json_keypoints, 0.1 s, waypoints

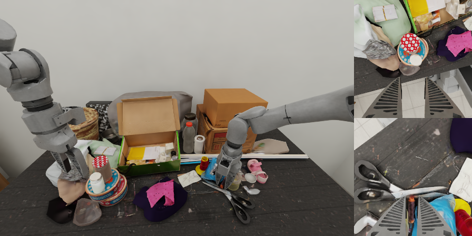R 318 -197 24, -5 4 -100, 59 81 1, 28. L 210 366 252, 1 -1 -100, -25 -97 1, 59. Base. Camera -119 26 649, 87 0 -50, 0 -100 1
{"right": {"points": [323.7, -202.6, 143.3, 303.8, -216.8, 23.4, 331.9, -177.8, 23.7]}, "left": {"points": [209.5, 366.9, 372.3, 200.1, 327.7, 252.6, 220.2, 404.2, 252.1]}, "base": [0.0, 0.0, 0.000]}

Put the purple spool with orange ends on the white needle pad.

{"right": {"points": [323.9, -202.0, 143.3, 309.4, -208.8, 23.5, 326.2, -185.7, 23.6]}, "left": {"points": [210.4, 367.7, 372.0, 200.2, 328.0, 252.3, 220.3, 405.4, 251.6]}, "base": [-0.9, 0.6, 0.000]}
